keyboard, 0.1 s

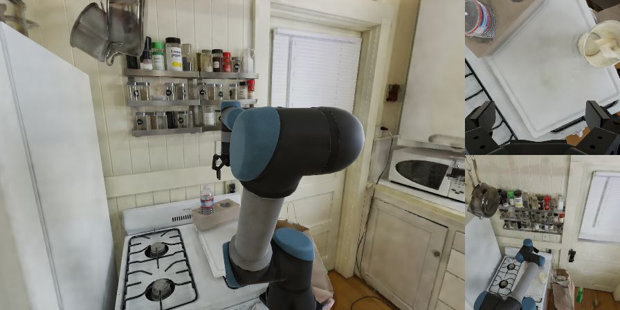R -9 297 860, -1 100 2, 99 1 -13, 85. Camera 639, 0 23 97, 100 1 0

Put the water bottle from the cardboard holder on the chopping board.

> a6 f1 w7 x32
